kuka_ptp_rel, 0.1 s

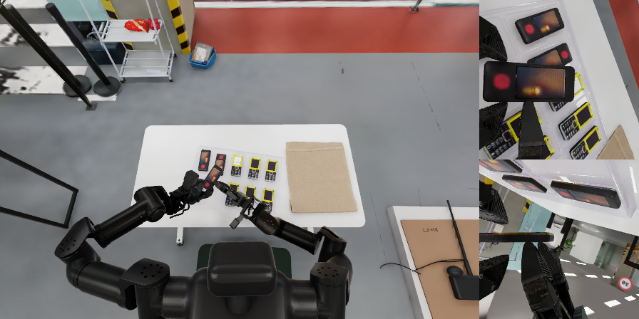R joints -30 -27 75 -88 76 15 -15, 455 130 128, 58 81 0, -30 22 93, 41. L joints -44 73 -63 -125 82 35 21, 442 177 120, 56 -38 -74, -55 -83 1, 55. Camera 66 -10 1243, 42 3 -91, 3 -100 -2

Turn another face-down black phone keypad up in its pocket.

R: PTP_REL {A1 -0.13, A2 0.36, A3 0.00, A4 0.50, A5 -0.15, A6 -0.23, A7 -0.50}
R: GRIP(4.2)
L: PTP_REL {A1 -0.18, A2 -0.14, A3 0.07, A4 0.14, A5 0.19, A6 0.43, A7 -0.06}
L: GRIP(44.6)
